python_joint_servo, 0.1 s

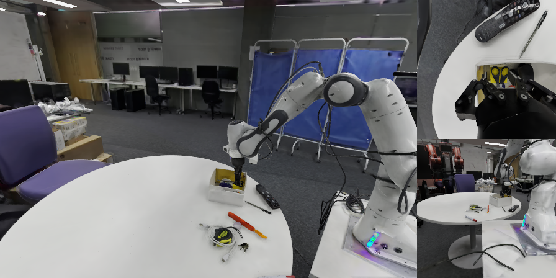R joints 7 32 -1 -111 -7 138 -15, 593 36 68, -9 -12 -99, -44 90 -7, 61. Camera 147 882 681, 58 -73 -37, -77 -63 4
arm.servo_j([0.115, 0.562, -0.023, -1.941, -0.131, 2.402, -0.255])
arm.gripper.move(0.061)

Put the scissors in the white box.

arm.servo_j([0.118, 0.563, -0.023, -1.942, -0.132, 2.404, -0.248])
arm.gripper.move(0.060)
